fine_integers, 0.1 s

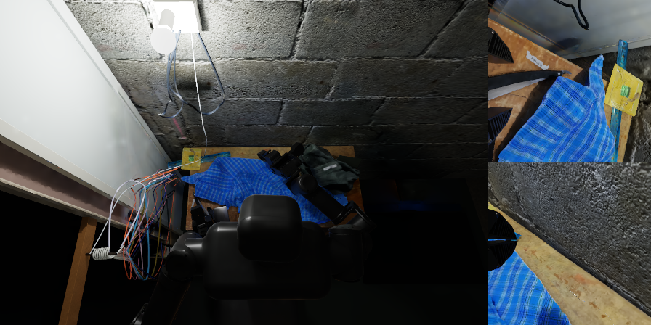R 477 -21 137, 56 48 -68, -52 -44 -73, 0. L 219 259 57, 65 21 -73, 31 -95 0, 50. Camera -36 55 1306, 37 0 -93, -1 -100 -1
47740,-2061,13744,-21391,9930,-4274,0,21852,25904,5743,-27820,-4466,-11031,4986

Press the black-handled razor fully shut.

47571,839,11951,-21387,9923,-4262,0,22860,26467,4462,-27239,-5821,-10796,5006
